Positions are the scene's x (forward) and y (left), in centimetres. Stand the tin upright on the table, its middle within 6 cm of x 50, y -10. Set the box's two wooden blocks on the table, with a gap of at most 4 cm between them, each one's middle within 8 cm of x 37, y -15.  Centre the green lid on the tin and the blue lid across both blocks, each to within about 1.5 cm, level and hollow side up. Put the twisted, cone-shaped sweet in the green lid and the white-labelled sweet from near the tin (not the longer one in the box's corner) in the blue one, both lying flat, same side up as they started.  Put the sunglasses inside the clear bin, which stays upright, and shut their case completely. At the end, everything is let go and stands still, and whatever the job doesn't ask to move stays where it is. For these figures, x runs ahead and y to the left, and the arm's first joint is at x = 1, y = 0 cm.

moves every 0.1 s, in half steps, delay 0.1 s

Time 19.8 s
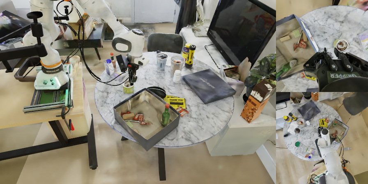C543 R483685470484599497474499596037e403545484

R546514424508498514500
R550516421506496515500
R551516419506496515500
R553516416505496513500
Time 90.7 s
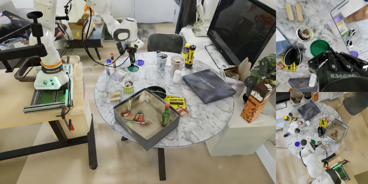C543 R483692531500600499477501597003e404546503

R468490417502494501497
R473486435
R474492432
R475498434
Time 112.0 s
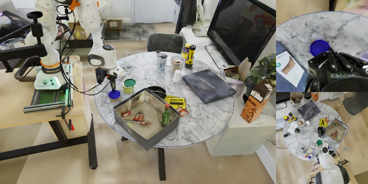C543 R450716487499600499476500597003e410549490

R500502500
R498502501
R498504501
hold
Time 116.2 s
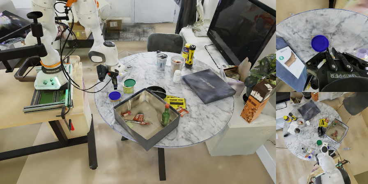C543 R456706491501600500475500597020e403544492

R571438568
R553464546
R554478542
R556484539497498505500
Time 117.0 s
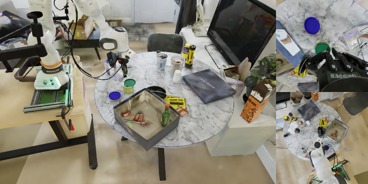C543 R472694506502600501475499597020e398541497

R527522516497498505500
R521530511497498505500
R519530510497498505500
R519530510
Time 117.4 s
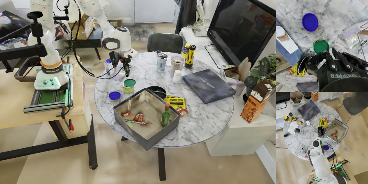C543 R474696507501600501476499597020e400543498

R520528511
R520526511
R517522510
R517516508
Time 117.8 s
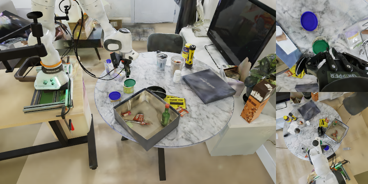C543 R475699508500600501476499597020e403544498

R514512507
R514510507
R512508505
R512508505
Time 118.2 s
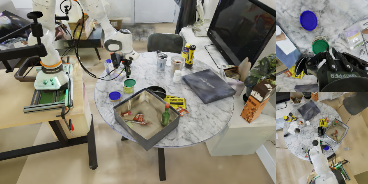C543 R476699508500600501476499597020e404545499

R510508506
R507508504
R504504501
hold
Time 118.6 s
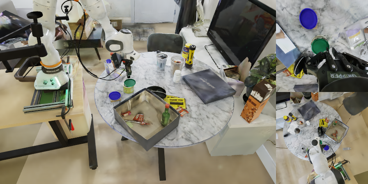C543 R477700509500600500475500597020e405546499

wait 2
R496498499
R496498501
R496498501
R496498501
R496498501
R496498501
R496506501
R496514501
R496520501
R498524501
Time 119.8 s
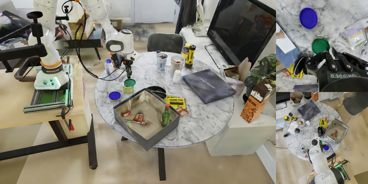C543 R477701509500600500475500597020e406547499

R501528502
R505526503
R509524502
R511524503
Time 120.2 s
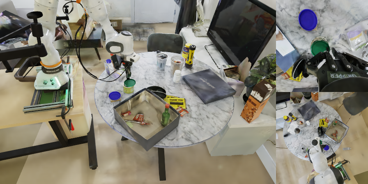C543 R475704509498600500475500597020e407548500

R513518503
R513514503
R514510505
R514508505
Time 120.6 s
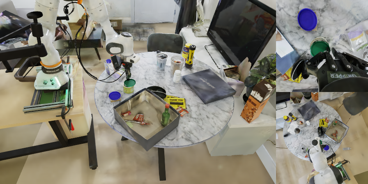C543 R475705509498600500475500597020e408549500

R513508503
R509508504
R507506502499500498480
R502504501500500500480
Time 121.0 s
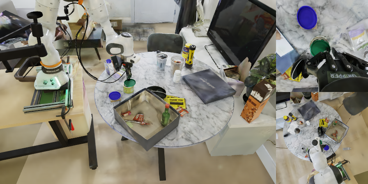C543 R477706509500600500475500597017e409549500

R501502502500500500483
R498502501500500500493
hold
hold
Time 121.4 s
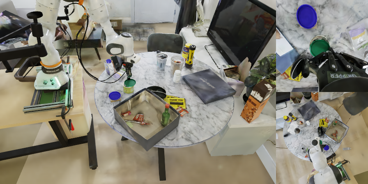C543 R477706509500600500475500597003e409549500

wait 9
R498494501
R498488499
R491486496
R486484495
R486484495
R482484492
R475486490
R474486488
R474490488
R479496489
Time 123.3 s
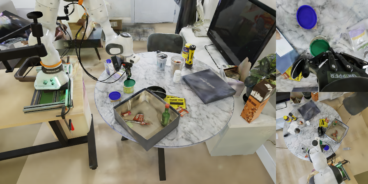C543 R476706509501600500475500597003e409549500

R480496489
R481496490
R481496490
R481496490
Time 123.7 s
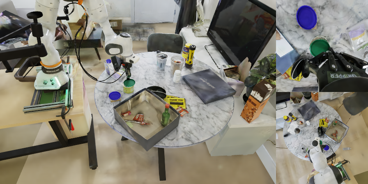C543 R476706509501600500475500597003e409549500

R481496490
R480496489
R483496490
R487496491
R492496492
R494496493
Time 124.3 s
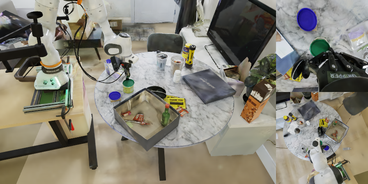C543 R474706508500600500475500597003e408548500

R497496495
R499496498
R501496498
R502496499
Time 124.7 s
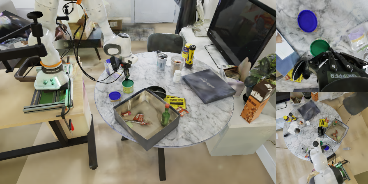C543 R473706507500600500475500597003e408548499

R504496501
R502496501
R504496501
R504496501
R504496501
R505496503
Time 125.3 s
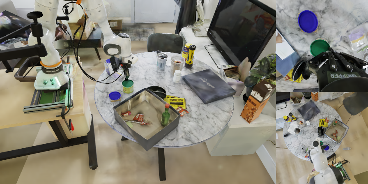C543 R473706507500600500475500597003e408548499

R505496503
R505496505
R505496503
R505498503
R503498503
R503500503
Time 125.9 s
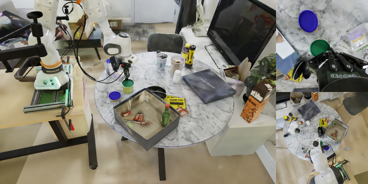C543 R474705507500600500475500597003e407548499

hold
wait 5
R500502500500500500517
R500502500500500500517
R500502500500500500516
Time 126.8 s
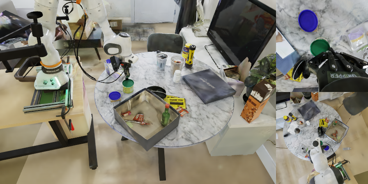C543 R474705508500600500474500597014e407548499

R500502500500500500506
hold
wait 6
R505476497498502501500
R509450494498504501500
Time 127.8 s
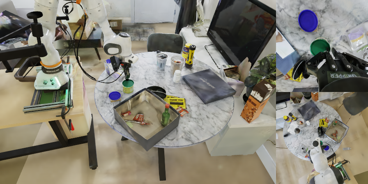C543 R474705508500600500474500597020e407547499

R533442477496508499500
R554442459491512498500
R568450445489516499500
R552466453491512498500
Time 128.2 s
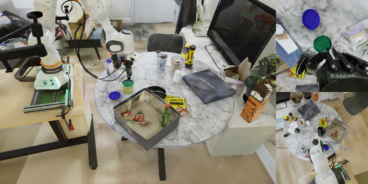C543 R480698504500600498478502597020e405546498

R556478454489514499518
R562484453487516499518
R573486446485520500515
R561494457487516499505
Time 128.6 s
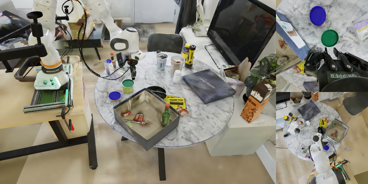C543 R488694497500600494484506599038e406547498

R567496454487516499500
R570498451487516499500
R581496444485516500500
R567498456487512499500
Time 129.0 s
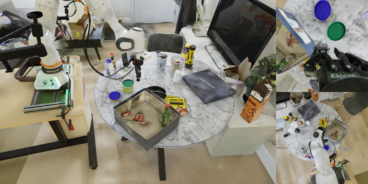C543 R497692490500599490491510599038e410550498

R568500453485514500500
R572500452485516500500
R582498444484518500500
R568500453485514500500
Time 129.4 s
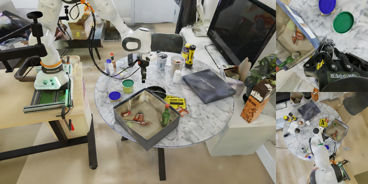C543 R507691484499599485497515599038e414554498

R570502451485514500500
R568506453487514499500
R567506454487514499500
R563506457487514499500
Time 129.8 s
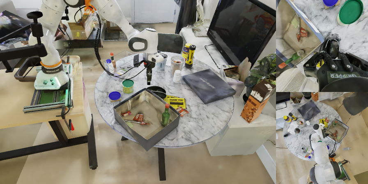C543 R515690477498598481503519598038e419559498

R554506461489512499500
R541514469489510499500
R531522475491508498500
R524524479493506498500
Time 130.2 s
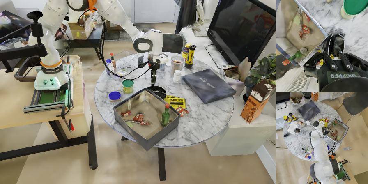C543 R521691474497598478507522597038e422563498

R520524480494504500500
R518522481494504500500
R518520481493504498500
R518520481493506498500
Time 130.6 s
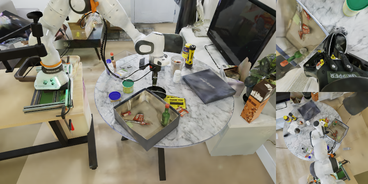C543 R522695472497597477507523597038e424566498

R514514484495504497500
R513510486495504497500
R512506489495504497500
R512502491495504497500
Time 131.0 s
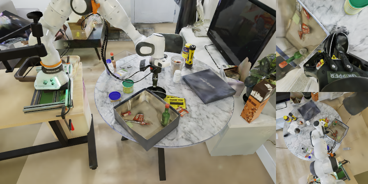C543 R523696472496597477508523597038e425568498

R512502491
R510502491
R508502492
R505504495
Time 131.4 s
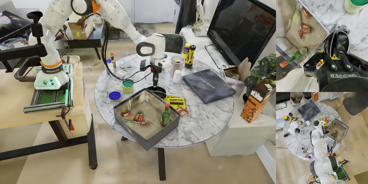C543 R524696471497597476509524597038e426569498

R503502497
hold
hold
hold
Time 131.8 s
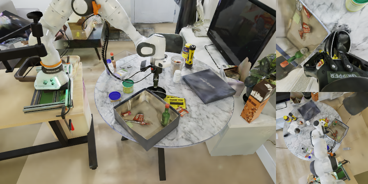C543 R524697470497597475510525596038e426569498

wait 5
R499518498502500499500
R499536498504500499500
R499556498506500500500
R503568497508500498500
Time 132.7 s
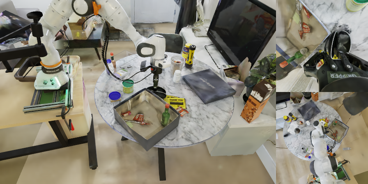C543 R523699470497597475509526596038e427571498

R508574498512500497500
R511574501514500496500
R514570505514500496500
R514564507514498498500
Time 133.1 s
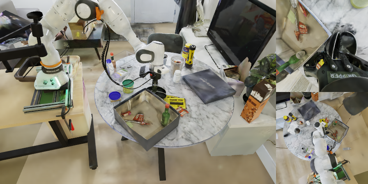C543 R523709468497597476510524596038e430576497

R515544509514498498500
R513526511512498497500
R513512509510498497500
R511506512510496497500
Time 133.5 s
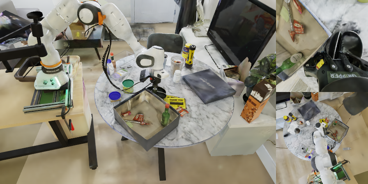C543 R523715468497597477510523597038e431580496

R509504512510496497500
R509504510510498497500
R506504507508498498500
R503504503
